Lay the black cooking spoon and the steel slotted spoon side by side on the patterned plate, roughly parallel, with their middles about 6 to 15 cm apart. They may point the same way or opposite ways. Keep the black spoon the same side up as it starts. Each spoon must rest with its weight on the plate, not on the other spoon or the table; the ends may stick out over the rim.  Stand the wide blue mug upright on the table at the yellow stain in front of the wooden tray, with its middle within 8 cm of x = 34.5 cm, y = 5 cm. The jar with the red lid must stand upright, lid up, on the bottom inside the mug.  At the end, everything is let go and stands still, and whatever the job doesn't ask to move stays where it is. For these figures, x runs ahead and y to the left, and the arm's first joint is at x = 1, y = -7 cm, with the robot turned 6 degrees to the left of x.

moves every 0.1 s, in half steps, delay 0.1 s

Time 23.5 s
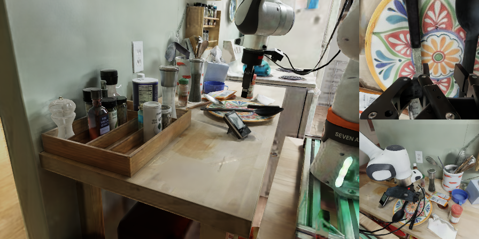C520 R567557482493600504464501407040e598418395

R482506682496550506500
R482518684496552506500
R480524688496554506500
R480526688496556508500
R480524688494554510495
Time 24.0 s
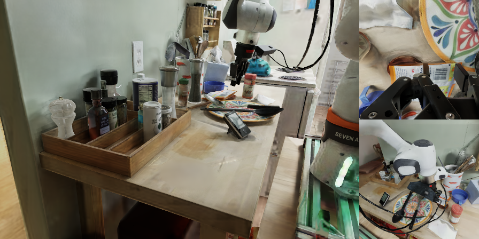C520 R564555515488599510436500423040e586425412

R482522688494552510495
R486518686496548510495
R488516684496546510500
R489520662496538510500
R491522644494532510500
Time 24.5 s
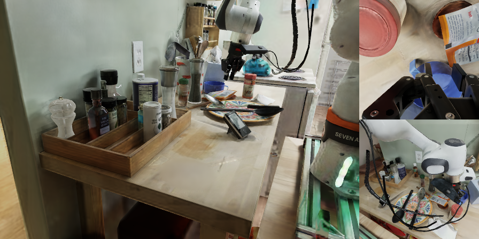C520 R563555547486598516416497446034e578440430

R492528610494522508500
R492532584494516506500
R491528552494510504500
R491522528492506504500
R492514512492504504500
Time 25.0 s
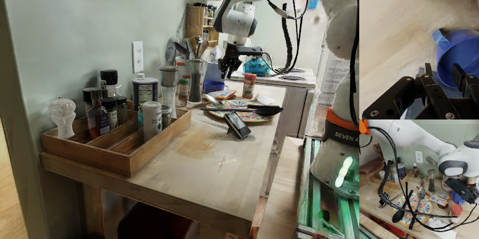C520 R563558565486597518411495455034e576453441

R494510502492504504500
R496508498494504504500
R496508496494504504500
R498508496494504504500
R500506498
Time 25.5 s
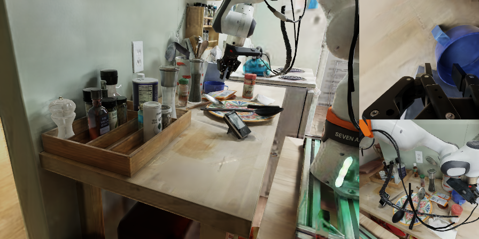C520 R562559566485597516411493456034e577455443

R502504500
hold
hold
hold
hold
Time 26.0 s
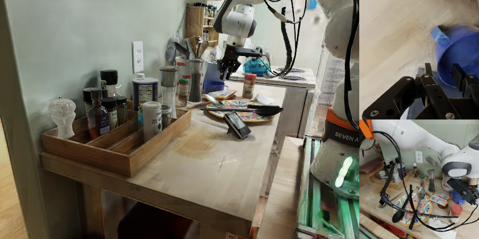C520 R562559566483597515410491457034e578456444

hold
hold
R498516500
R492532504
R490548508
R488558514
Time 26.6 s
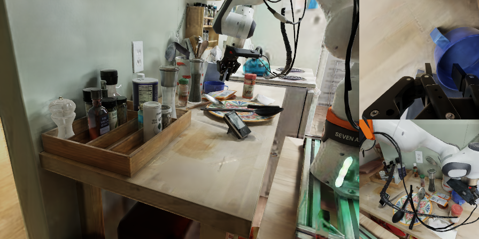C520 R561561565484598514410491457034e577457444

R492552518
R494542520
R496524518
R498510516
R498502514
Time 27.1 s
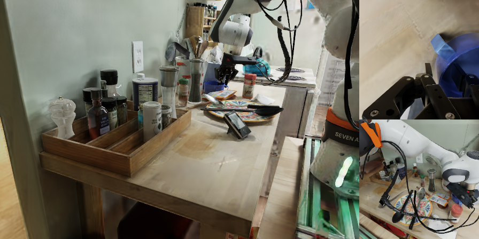C520 R560570566485598513410492456034e576462447

R498500512
R498500510
R498502508
R498502506502500502467
R498502502502500502467
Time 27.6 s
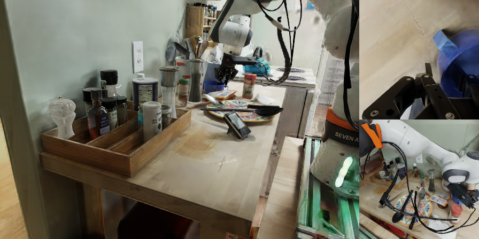C520 R560570567485598515410492457032e576462447

R498502502502500500470
R500502500500498500481
R500500498500498500491
R500502498500498500494
R500502498500498500494
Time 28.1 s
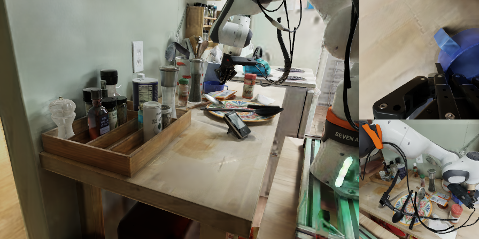C520 R559570568484598515410492457007e577462447

R502478496500498500494
R502454496
R517414476500496500494
R531376457498494500494
R558372409496486498494
R579384364494480498494
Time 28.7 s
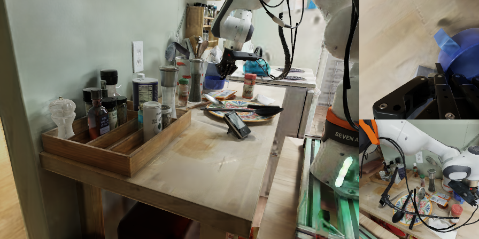C520 R561561568483597518411493455007e578457444

R568414319494476498494
R546438289492474498494
R509456276494470498494
R481464272496468496494
R459468275500466498494
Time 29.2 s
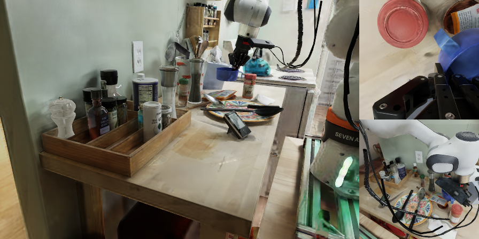C520 R569548545481597513418492443007e584436428

R449470281500466498494
R440470289502466500494
R438470297502464500494
R434470303502464500494
R434472309502462500494
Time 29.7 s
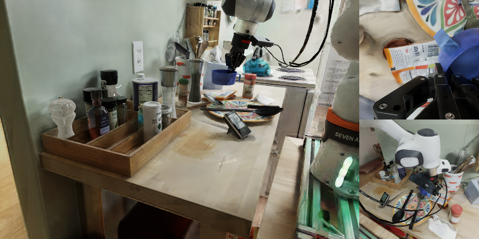C520 R556545511480598507433492427007e590422406

R434474313502464500494
R436474315504464500494
R438476317504466502494
R440478319504468502494
R444480321504468502494
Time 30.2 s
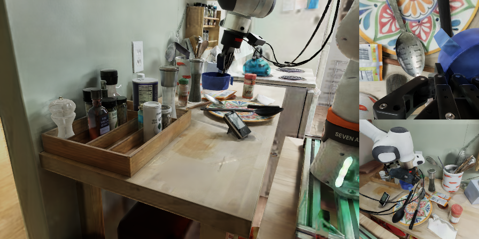C520 R540543479479598501453491412006e599417389

R446482321504470500494
R450486323504470500494
R454488323504472500494
R462496323504474502494
R466500323504474502494
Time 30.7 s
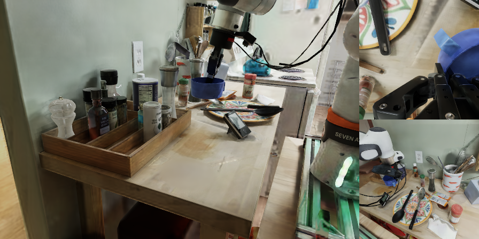C520 R527542447479598496474491404006e607416376

R471524333504478504494
R475546343502480504494
R486570384502486504494
R496586422502488502494
R501580460500494500494
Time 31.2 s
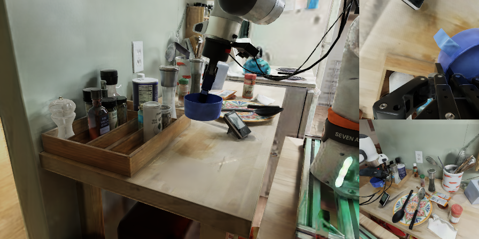C520 R520550419479598494490492401006e611416372

R502572484
R500546496
R500524502
R496506502
R492496500
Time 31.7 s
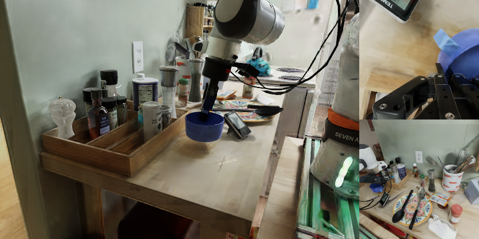C520 R521561415481598494492493401006e602416378

R492492500
R494492498
R496494498
R498496498
R500496498
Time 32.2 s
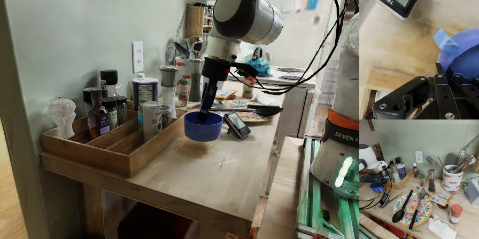C520 R520561415480598494492492401006e602416379

hold
hold
hold
hold
hold
hold
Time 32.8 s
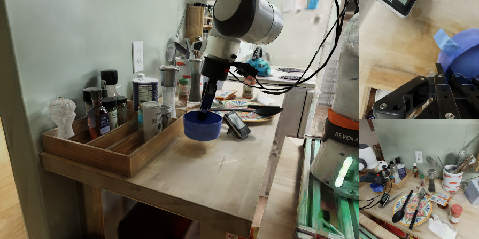C520 R520560415479598494492492401006e602416379

hold
R504502498
R504516498500498500494
R502528500
R500542502
R500552504
R500552506
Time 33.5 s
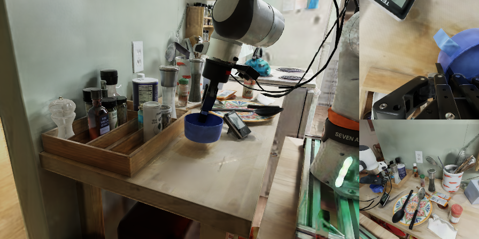C520 R520562414478597493493491401006e601416380

R498548508
R492534512
R488522512
R488514514
R488510512
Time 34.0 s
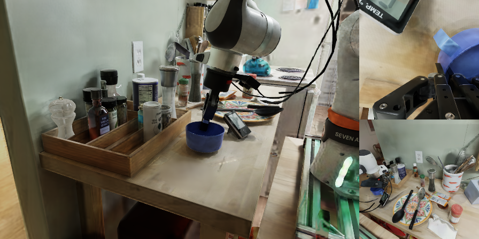C520 R522568414478597493493491401006e594416383

R490508512
R490510510
R492510510502500500528
R496508506502500498528
R498506504500500498526
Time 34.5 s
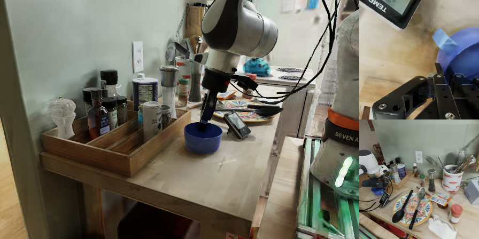C520 R520569415478597494493492401013e592417383

R500502502500500500516
R502500500500500500506
hold
hold
hold
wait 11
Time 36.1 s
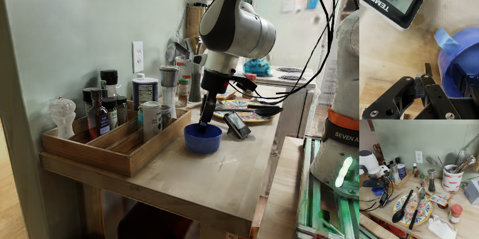C520 R520570415479598494493492401035e590417384

hold
hold
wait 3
R500480500
R502458502
R516420518
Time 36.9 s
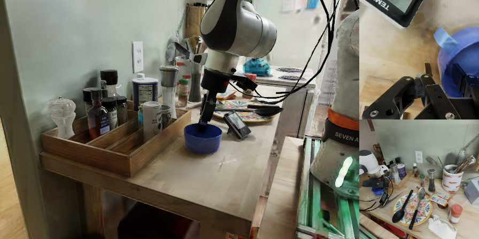C520 R520569415479598494494493400035e593417383

R529390535
R554392573498504498500
R574406604500504496500
R589438628502504492504
R593464640502504490500
